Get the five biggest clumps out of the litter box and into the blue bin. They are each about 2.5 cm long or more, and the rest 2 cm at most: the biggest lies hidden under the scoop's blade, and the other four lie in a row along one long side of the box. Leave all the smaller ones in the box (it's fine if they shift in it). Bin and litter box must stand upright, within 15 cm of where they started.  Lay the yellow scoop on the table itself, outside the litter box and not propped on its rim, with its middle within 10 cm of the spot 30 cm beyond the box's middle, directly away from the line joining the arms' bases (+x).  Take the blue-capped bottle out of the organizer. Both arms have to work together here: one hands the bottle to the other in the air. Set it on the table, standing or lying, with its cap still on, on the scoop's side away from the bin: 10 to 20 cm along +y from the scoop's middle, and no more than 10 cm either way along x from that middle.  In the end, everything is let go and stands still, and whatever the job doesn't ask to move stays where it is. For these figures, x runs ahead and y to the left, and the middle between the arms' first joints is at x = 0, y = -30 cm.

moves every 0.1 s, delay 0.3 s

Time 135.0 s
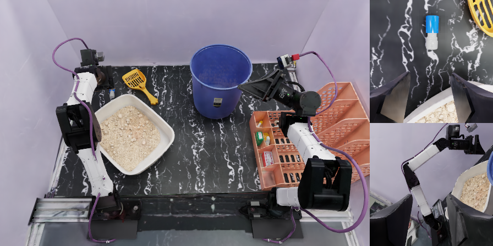C560 R538646375414474545507580560046 L403710425489576564599501516053

L503502488
L503503491
L503504492
L502504492
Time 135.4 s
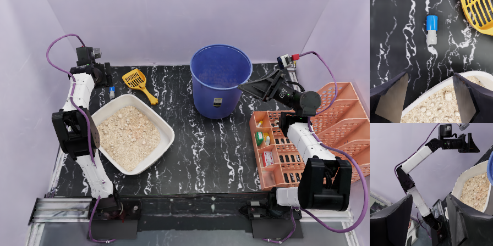C560 R538646375414474545507580560046 L404703422488573567599501516058

L502504492
L502502493
L502498497
L501497499
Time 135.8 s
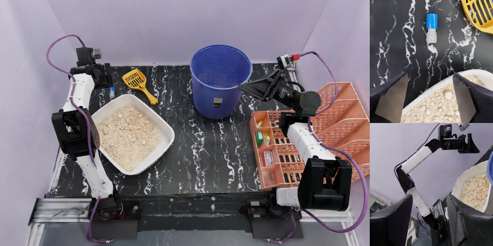C560 R538646375414474545507580560046 L404703421489574566599501516058

hold
hold
hold
hold
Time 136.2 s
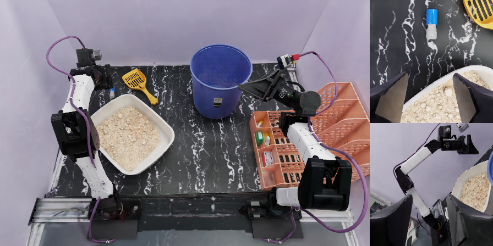C560 R538646375414474545507580560046 L404703420489574566599501516058

hold
hold
hold
hold
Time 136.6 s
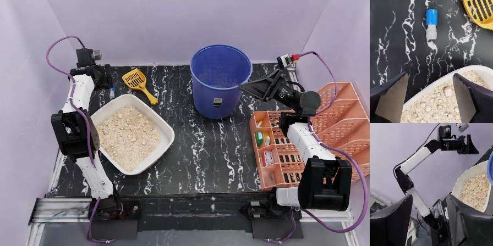C560 R538646375414474545507580560046 L404703420489574566599501516058

hold
hold
hold
hold
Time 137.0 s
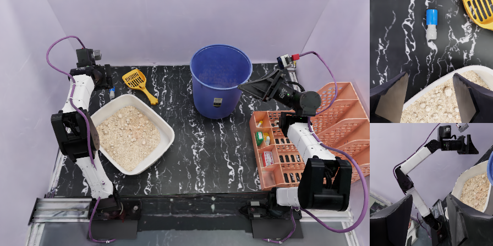C560 R538646375414474545507580560046 L404703420489574566599501516058

hold
hold
hold
hold
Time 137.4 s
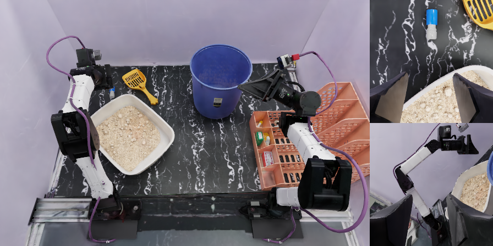C560 R538646375414474545507580560046 L404703420489574566599501516058

done
